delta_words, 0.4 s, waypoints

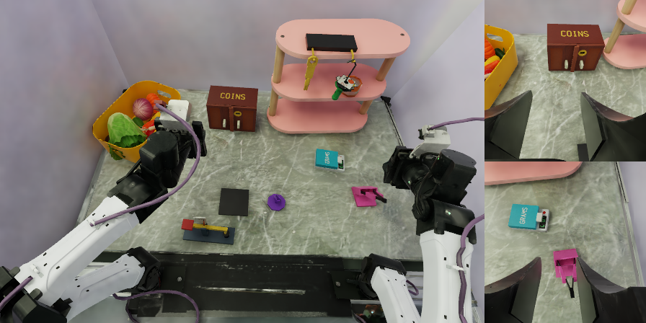R 405 607 389, 9 42 90, 100 -1 -9, 40. L -128 557 462, 15 14 98, 99 -5 -15, 55. Camera 846, 1 83 55, 100 -1 0

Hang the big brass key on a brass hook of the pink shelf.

R right 0 close 1 L left 45 down 32 near 17 tipnear 8 cw 1 tipleft 4 open 1
